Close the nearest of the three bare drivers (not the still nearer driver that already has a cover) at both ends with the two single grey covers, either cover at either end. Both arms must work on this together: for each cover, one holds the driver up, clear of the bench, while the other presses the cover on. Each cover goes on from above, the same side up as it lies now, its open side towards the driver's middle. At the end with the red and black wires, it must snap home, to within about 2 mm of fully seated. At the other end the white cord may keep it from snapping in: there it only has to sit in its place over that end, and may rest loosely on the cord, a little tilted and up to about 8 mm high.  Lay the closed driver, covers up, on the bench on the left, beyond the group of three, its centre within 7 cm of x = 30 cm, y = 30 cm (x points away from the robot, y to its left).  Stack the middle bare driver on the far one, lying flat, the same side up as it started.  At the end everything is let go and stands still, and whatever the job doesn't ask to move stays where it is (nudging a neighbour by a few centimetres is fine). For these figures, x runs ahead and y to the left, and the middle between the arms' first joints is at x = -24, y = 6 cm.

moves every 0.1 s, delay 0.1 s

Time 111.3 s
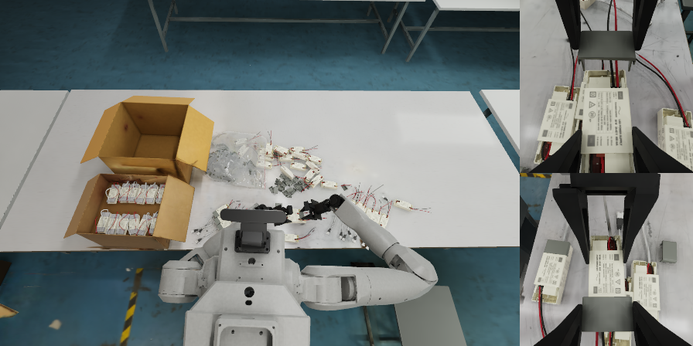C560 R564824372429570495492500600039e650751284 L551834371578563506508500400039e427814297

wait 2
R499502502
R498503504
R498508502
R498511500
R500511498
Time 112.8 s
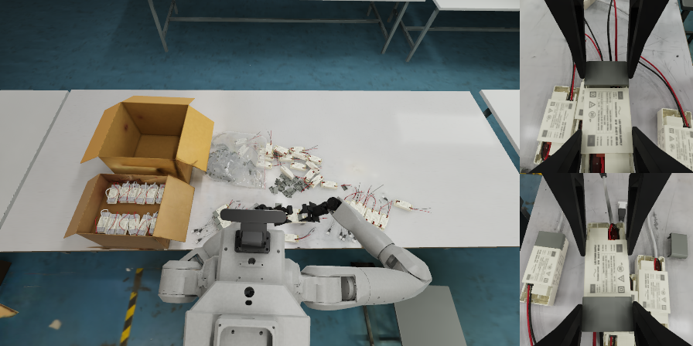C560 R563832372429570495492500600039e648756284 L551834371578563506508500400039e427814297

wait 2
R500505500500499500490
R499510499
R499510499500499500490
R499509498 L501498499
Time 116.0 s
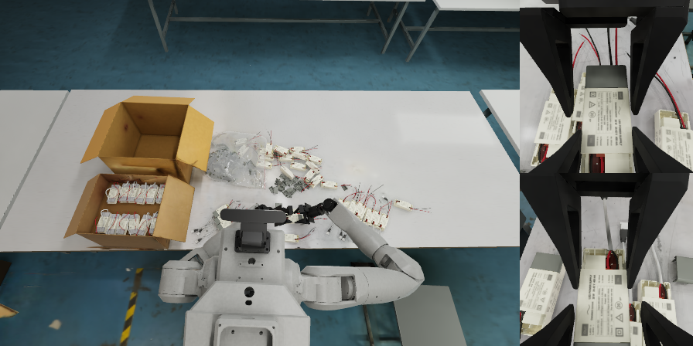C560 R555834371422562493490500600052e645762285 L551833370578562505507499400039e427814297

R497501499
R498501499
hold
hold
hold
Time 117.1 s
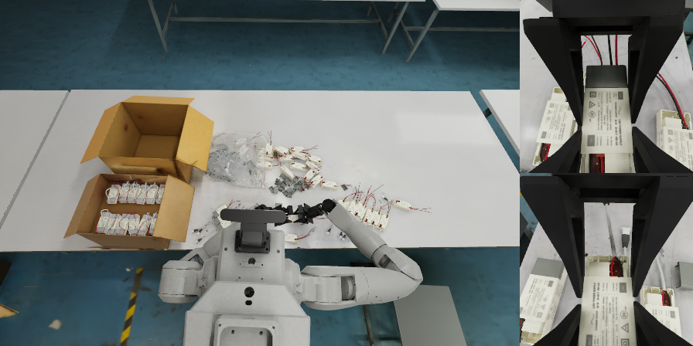C560 R554834371421561492490500599040e645763285 L551833371578562506508500400039e427814297

R500500501500500500461
R501500501500500499461
R501499500 L500500500500500500516
L500500500500500500516
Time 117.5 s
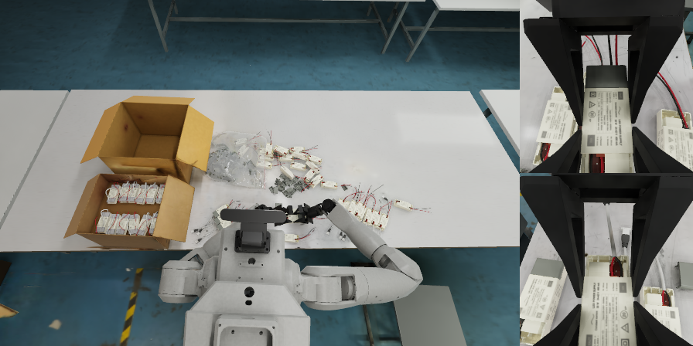C560 R554834371421561492490500599039e644763285 L551833371578562506508500400039e427814297

L501500500500500500515
L500500500
hold
hold
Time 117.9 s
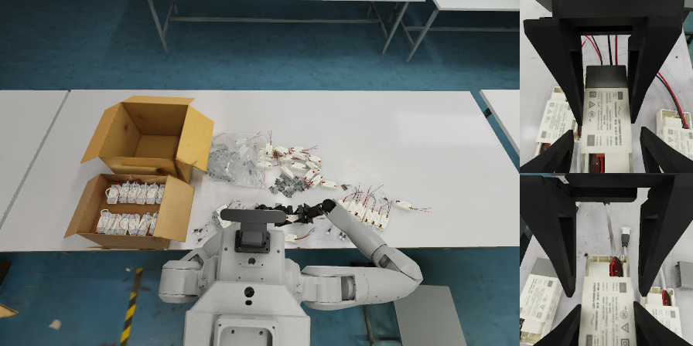C560 R554835371421561492490501600039e644763285 L551833371578562506508500400053e427814297

hold
L496491500
L491482500
L484483518501502499500
L477488538501503498500
L474494551502502499500
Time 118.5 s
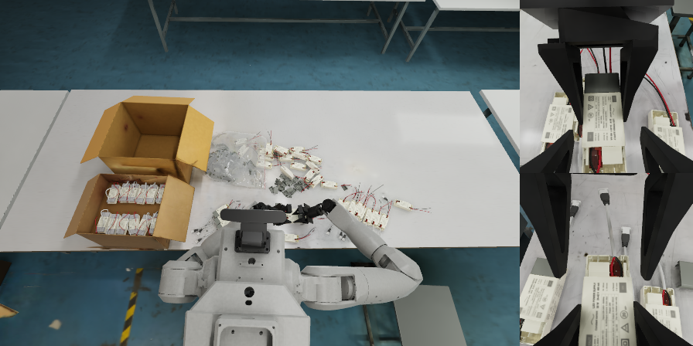C560 R554835371421561492490501600039e644763285 L549827372580560502504499400053e425813300

L476498550502502500500
L481502540500503499500
L483504534500503499500
L483507530500502499505
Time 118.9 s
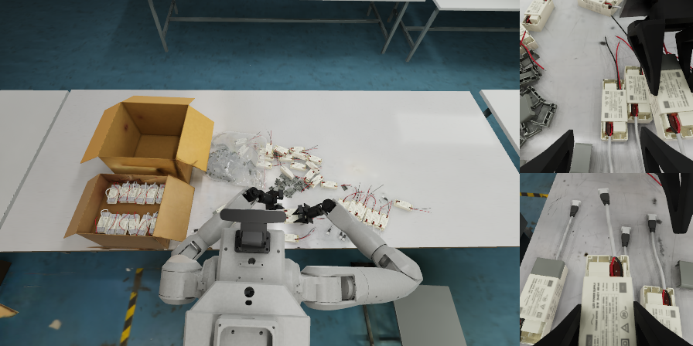C560 R554835371421561492490501600039e644763285 L540826391581559501501501400053e423809312

L483509528500502499505
L483512524500502500505
L484512523
L490515514500501500500
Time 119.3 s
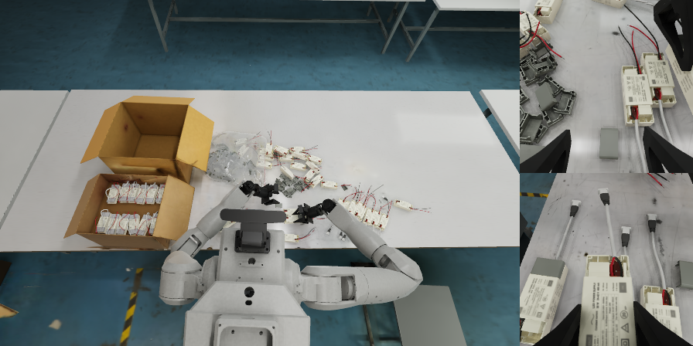C560 R554835371421561492490501600039e644763285 L535830400581558498497500400058e422807317

L496519505
L501519499
L504519495
L506518493
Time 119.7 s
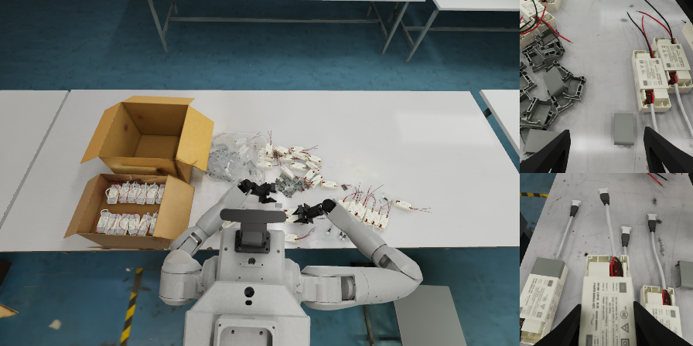C560 R554835371421561492490501600039e644763285 L532836404581558498497500400059e422806318

L506516494
L504514496
L503513497
L502508498
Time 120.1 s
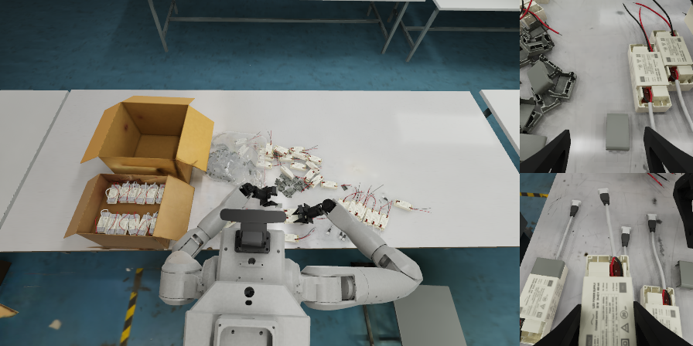C560 R554835371421561492490501600039e644763285 L534842401581558497496500400059e424807317

L501504499
hold
hold
hold
L506506499500502500480
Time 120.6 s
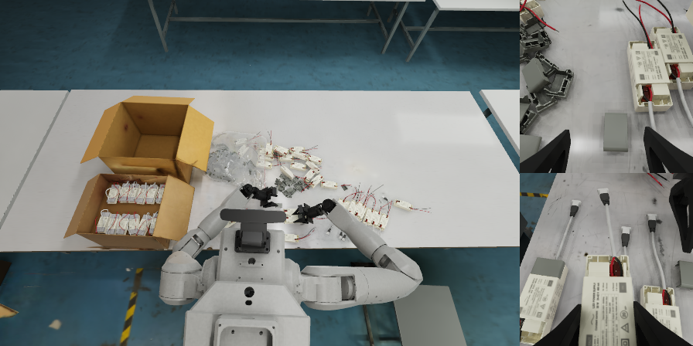C560 R554835371421561492490501600039e644763285 L534843401581558497496500400059e424807316

L510512497500504500480
L509510496500504500489
L506506498
L503508498
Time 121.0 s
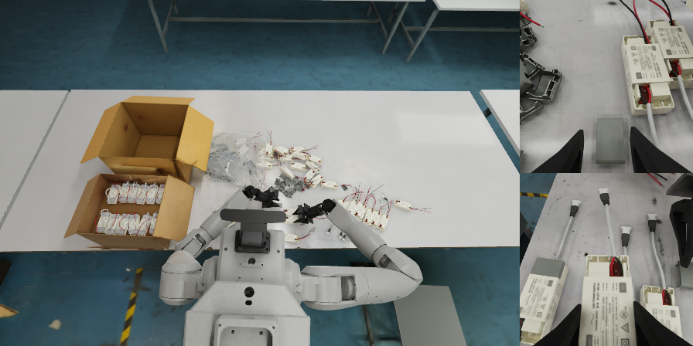C560 R554835371421561492490501600039e644763285 L537848399581558494493500400037e427807317

L501506499
L501507498
L502507498
L502508498
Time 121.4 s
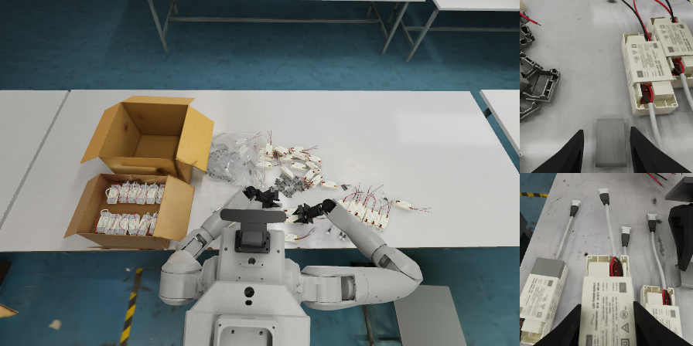C560 R554835371421561492490501600039e644763285 L538850399581558494492501400037e427808317

L502507497
L501507498
L500507499
L500506499
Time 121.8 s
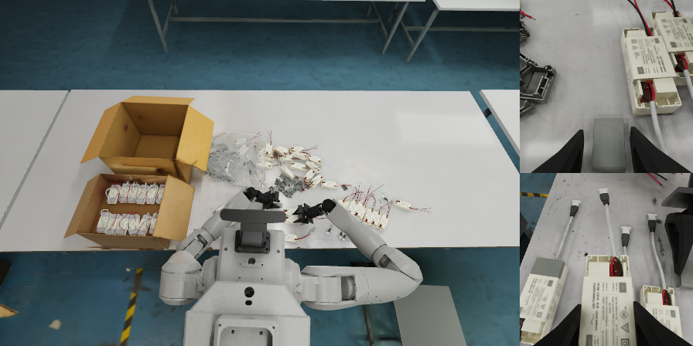C560 R554835371421561492490501600039e644763285 L538852399581558494492501400037e428808316

L500503499
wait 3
L500499499
L499498499
L499498499500500500463
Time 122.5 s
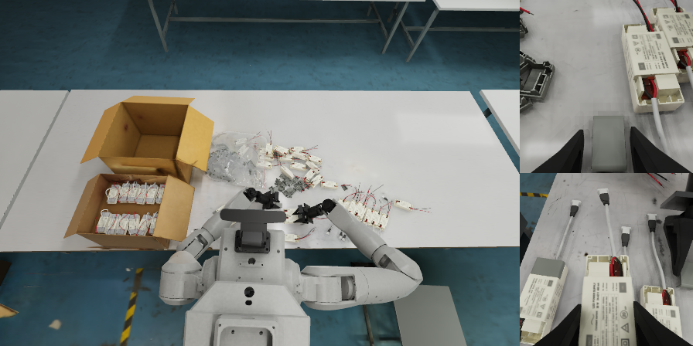C560 R554835371421561492490501600039e644763285 L538853399581558494492500400037e428808316

L499500499500500500463
L500499500500500500477
L499500500500500500477
L499500500500500500477
L499485500500499500490
L500469500500498500490
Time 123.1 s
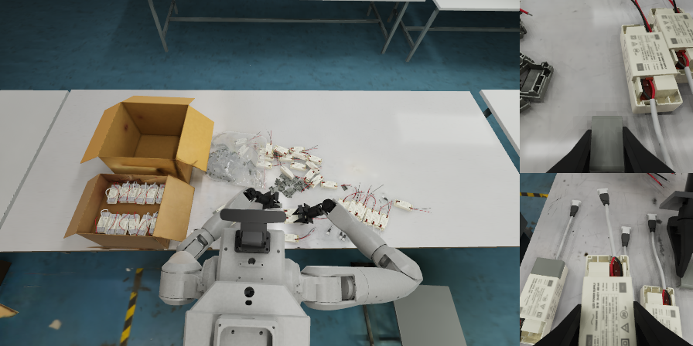C560 R554835371421561492490501600039e644763285 L538852398581558494492500400024e428808316

L501461500
L499475502
R499500502500506500490 L498476502500499500490
R498500504500511500490 L499469501499498500490
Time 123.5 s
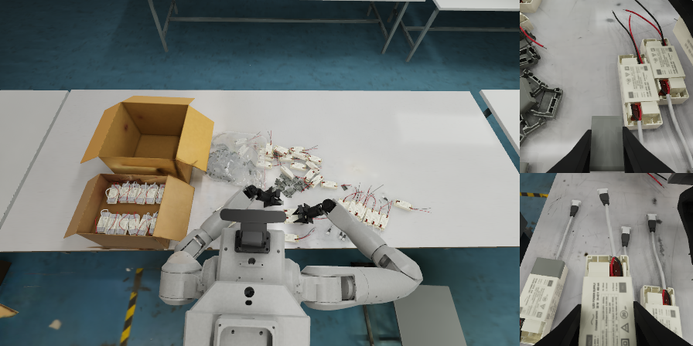C560 R554835371421561493492500600039e645763285 L539841398581558496494501400024e426808316

R497501501499513501490 L499461500500498500490
R498501497499507501490 L500474500
R497501499500510500490 L501488500500498499490
R496500504500516500490 L502496500500496500490
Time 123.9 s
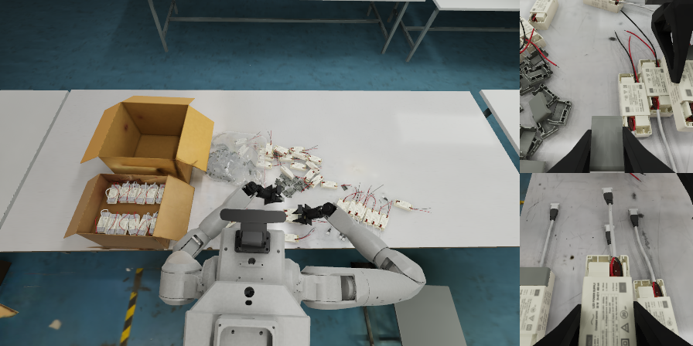C560 R553836373421561506507500600039e646761282 L539830398582558498497501400024e425807317

R496499504499520500490 L503496499500496500490
R496502499498519500490 L504494498500497500490
R495502500499519500490 L505494499500496500490
R495501501499519501490 L505494499500496500490
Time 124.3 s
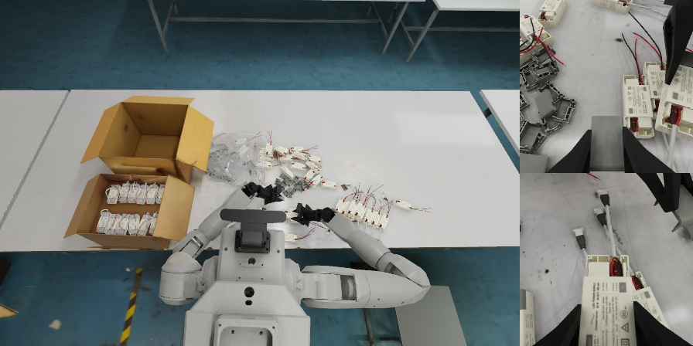C560 R553835377427562528535500594039e647759277 L539828398581558502503500400024e425808315

R495500501499519501490 L505494498499496499490
R495501501499519500490 L504494500500496499490
R494501501499519500490e494513485 L504493500500496500490
R492500502499519501490e491518484 L504494498500496500490
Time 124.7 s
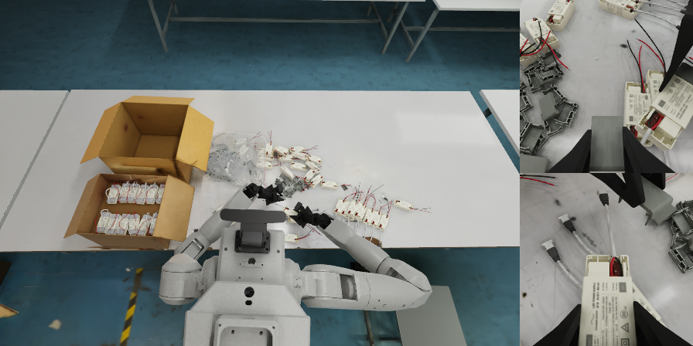C560 R553835380438563548560499580039e647760273 L541826398581558507508500400024e427809313

R490502499499519502490 L505493499500496500490
R489503498498518502490 L504494499500496500490
R491502500499519502490 L505494499500496500490
R491499503500520502490 L504493499500495499490
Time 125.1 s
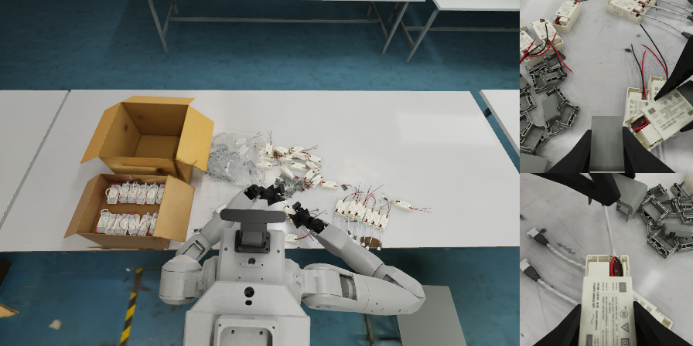C560 R552836382455563563580499559039e642768267 L543824398580558511514500401024e428810311

R490499503500519502490 L504494500500495499490
R489500502499519502490 L505494499500496500490
R491500502499518502490 L505502497
R491499502500515502490 L505507497
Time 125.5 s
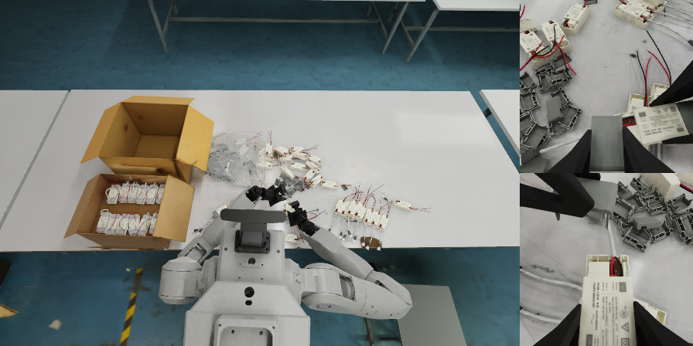C560 R552836384475563574594498534039e634778263 L544822398580558516520500402024e430811308

R492499502500512502490e474527487 L504510497
R494499501500506502490e482517491 L503507498
R494499499 L503506498
R497500498 L503505498
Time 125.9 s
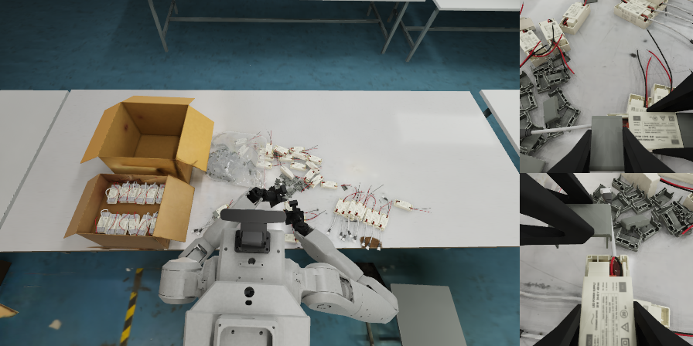C560 R550836385484563576598500521039e626787260 L545824397580558517521500402024e431812307

L503507498
L503508498
L503508498
L502504499e506502495
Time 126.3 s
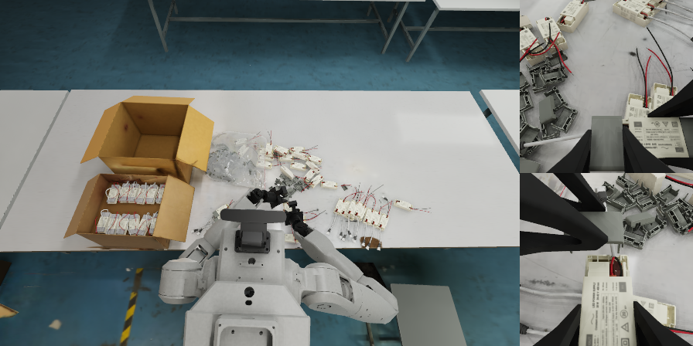C560 R549836385483563576598501521039e626787260 L546827396580558517521500402024e432812306

Le505502496
L503500498
hold
hold
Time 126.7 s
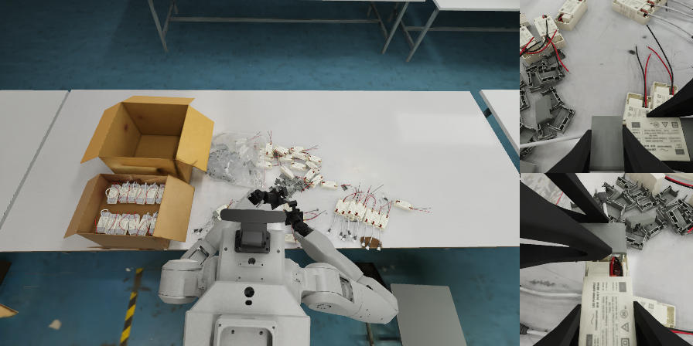C560 R549836385483563576598501521039e626787260 L546828396579558517521501402024e433813305

hold
L501497499
L502495498
L504500498
L504506498
L504508498
L503508499
L502507498
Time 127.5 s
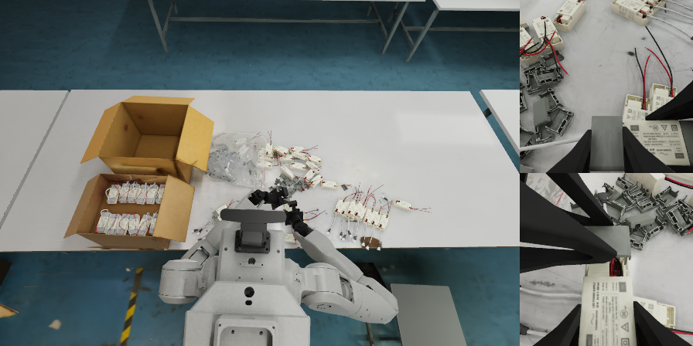C560 R549836385483563576598501521039e626787260 L547829395580558517520501402024e434813305

L502506498
L501506499
L500508500
L500506500
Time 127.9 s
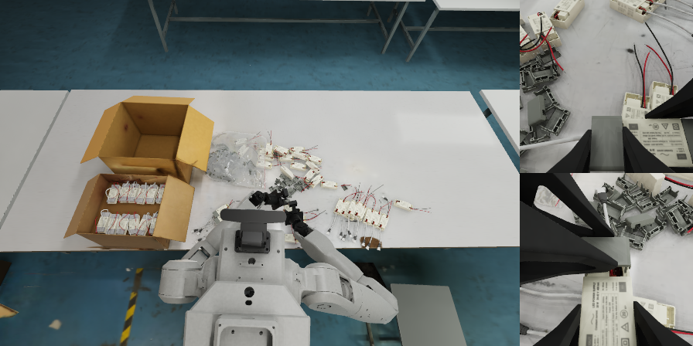C560 R549836385483563576598501521039e626787260 L548831395580558517520500402024e434813304

L501502500
hold
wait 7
L500493500
L500486501
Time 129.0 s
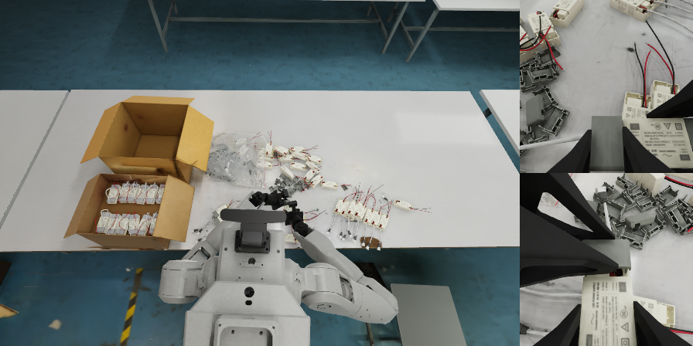C560 R549836385483563576598501521039e626787259 L548832395580558517521500402024e434813304

L497483502
L494482503500499499490
L496491502
L499501501
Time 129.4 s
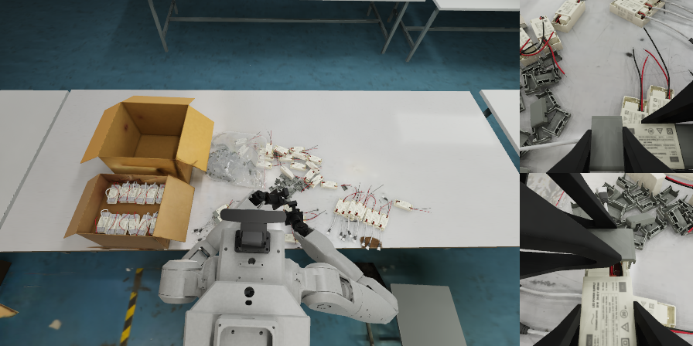C560 R549836385483563576598501521039e626787259 L548827395580558518522500402024e434813304

L501506499
L502508498
L502507498
L501503499
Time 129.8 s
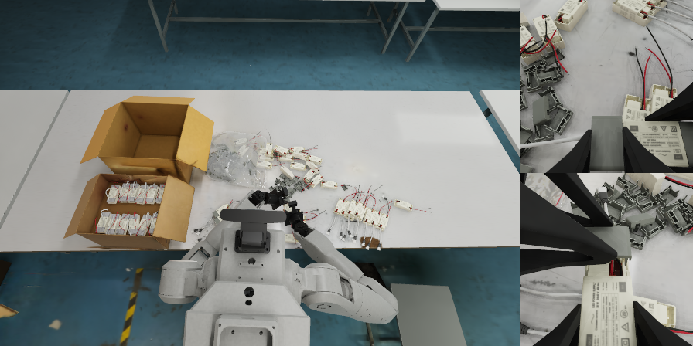C560 R549836385483563576598501521039e626787259 L547829395580558518522500402024e434813304

hold
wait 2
L499494501
L498489501501501500490
L499497501
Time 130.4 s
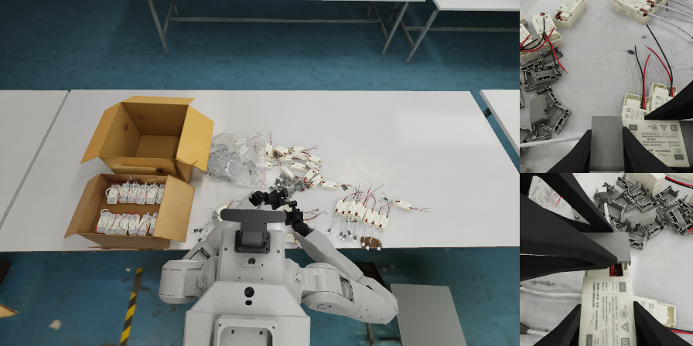C560 R549836385483563576598501521039e626787259 L547829395580558518522500402024e434813303

L502503500
L502508499
L502509498
L501507498
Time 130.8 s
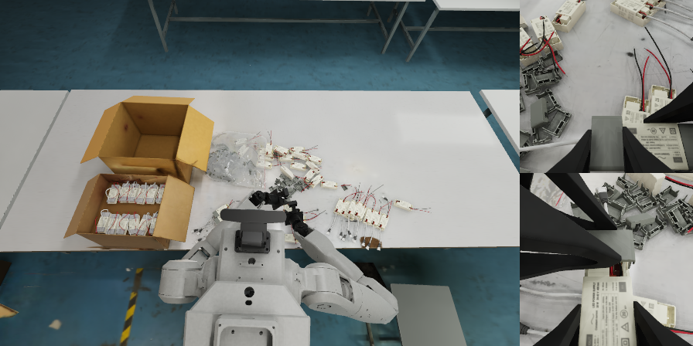C560 R549836385483563576598501521039e626787259 L548829395580558518521501402024e435813304

L500506499
L500506499
L499508500
L499506499
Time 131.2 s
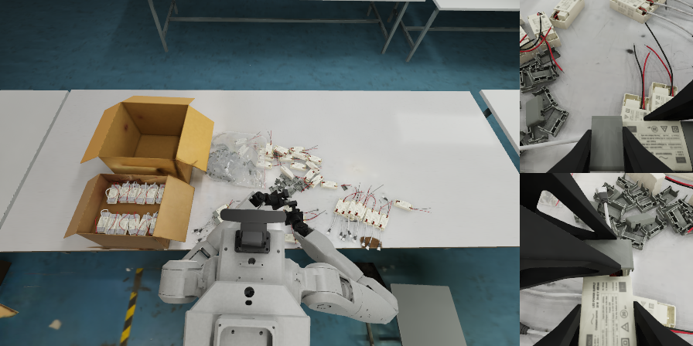C560 R549836385483563576598501521039e626787259 L548831394580558518521501402024e435813303

L500503499
hold
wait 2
L500503501
L500506501
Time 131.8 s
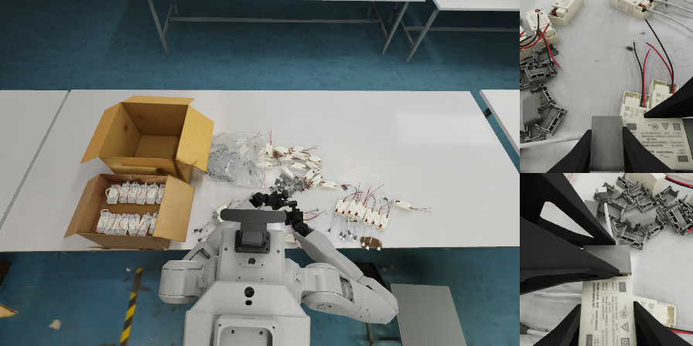C560 R549836385483563576598501521039e626787259 L548833394580558517521500402024e435813303

L499507500
L499505500
L499504500
L498504500
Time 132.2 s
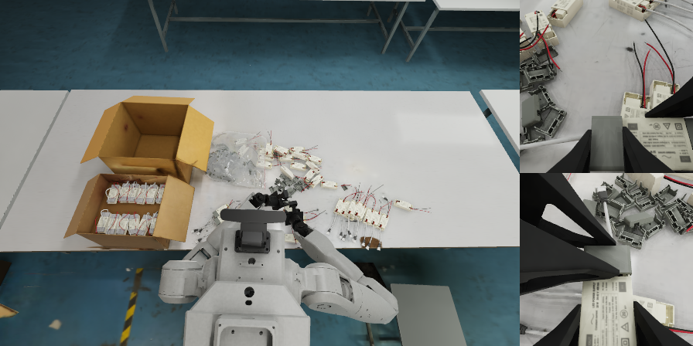C560 R550836385484563576598501521039e626787259 L549834394580557517520501402024e435813302

L498504500
L498503500
L499503501
L499502501
L499502500
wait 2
L499499500500500500515
L499498500500500500515
L500498500500500500514
L501498497
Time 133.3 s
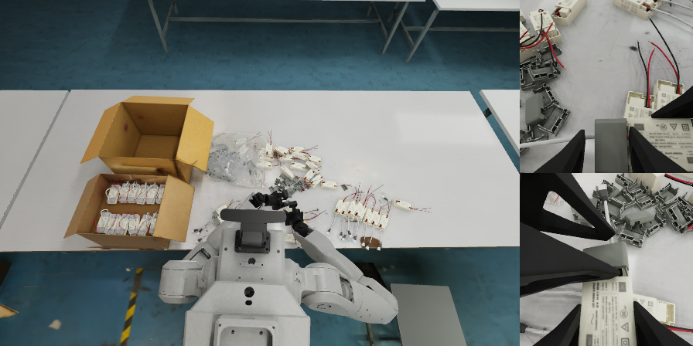C560 R549836385483563576598501521039e626787259 L548834395580557519522501402036e435813302

L502492497
L502486497
L490478494
L477473491
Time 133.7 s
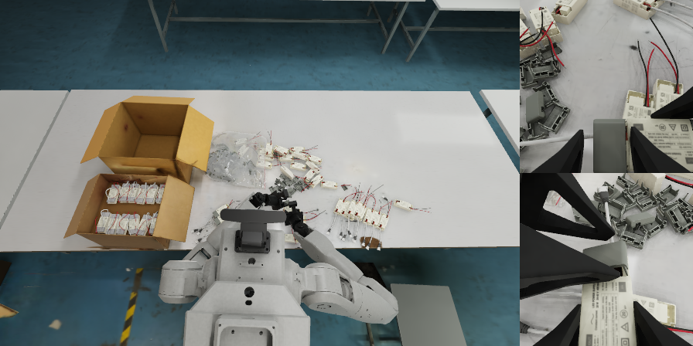C560 R549836385483563576598501521039e626787259 L548832394579558518522500403037e434813302

R496502502499497499490 L460476488
R491502504499493499490 L449484486
R482499509500487499490 L446491477500498499506
R477499512500483499490 L449492471500495499506
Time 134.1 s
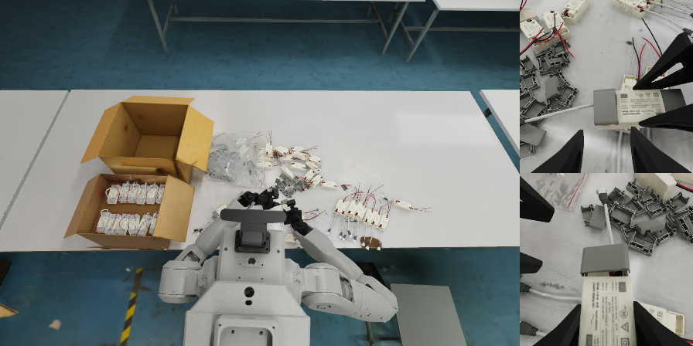C560 R545834386477562575596502528039e626787262 L532824392579557520523502403038e422812297

R476499515500481499490 L457493464500493497512
R477498517501481499490 L463493462500492496509
R477497517501481499490 L468493462500491496512e485496438
R477497517501482499490 L468492463500491496508e487493437
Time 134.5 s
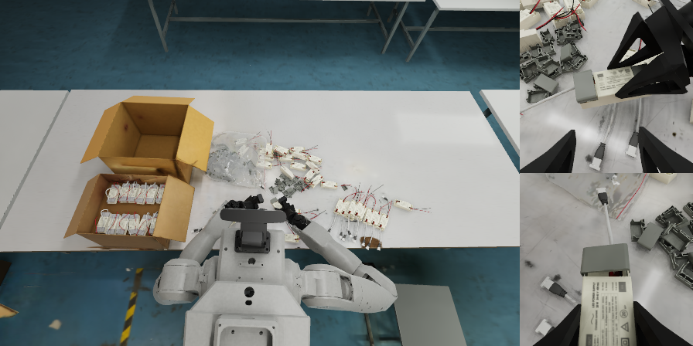C560 R533834390456562565584502554039e628786273 L514822383578556529534502406051e410811280

R476496518501482499490 L469492466501491496510e488490440
R475497517501482499490 L469492467501491496506e488488442
R474497518501482499490 L473493469501492496508e489486447
R473496518501482500490 L476493470500493497506e492486451
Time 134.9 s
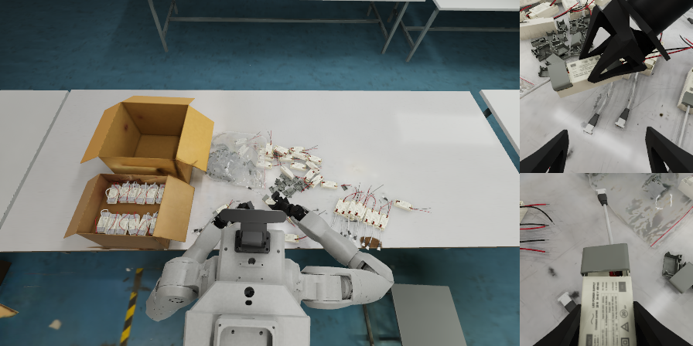C560 R522833395440562551566501575039e627785287 L502820374575553540546502411062e406808261

R471495519501481500490 L480494474500495497507
R469495519501481500490 L485494479501496497505
R464494520501481500490e473507541 L488493483501496497506
R458494520501481500490e468508542 L488493484501497497500
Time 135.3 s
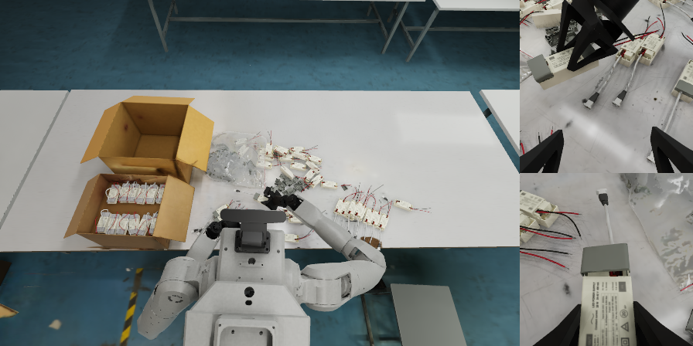C560 R511833400429562532542501591039e622786302 L493819366572551547554501416070e403803245

R448496517501483501490 L490493486501497497505
R443496516501484501490 L491495487500497498500
R440497515500488501490 L493494488500498498505
R439497513500492501490 L493493489501498497500
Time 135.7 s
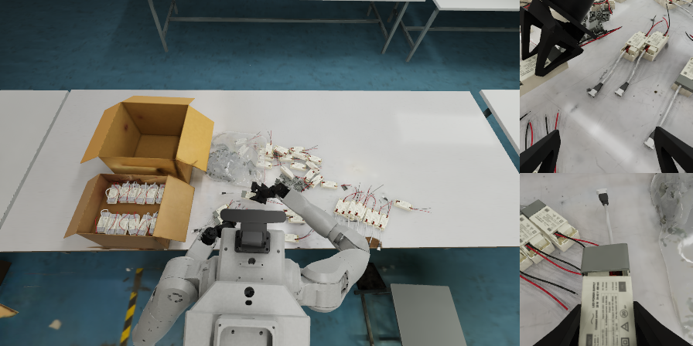C560 R492833406423562515519500598039e608789318 L487818362570550551559501419076e402799236

R439498509500494500490 L494493490501498497500
R440500506499494500490 L494494490
R443500505499494500490e449507521 L499494494
R446501506500495500490e450506518 L501494498
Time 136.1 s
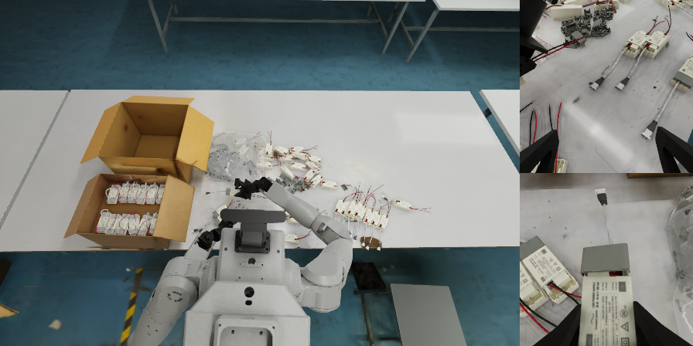C560 R469832410422562508509500600039e591791331 L483818358569549553561500421078e401796231

R451501504499496500490 L503494500
R456501505499496500490 L503494500
R461500505499496500490 L503494500
R463501504500497500490 L504494500
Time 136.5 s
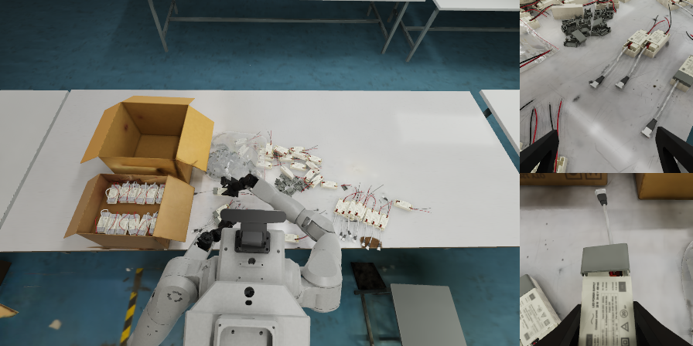C560 R451833412422562502503500600039e575792338 L483818358569549553561500421078e401796230

R469506503500497500490 L503496500
R473513502 L501497500
R482520501
R489523499
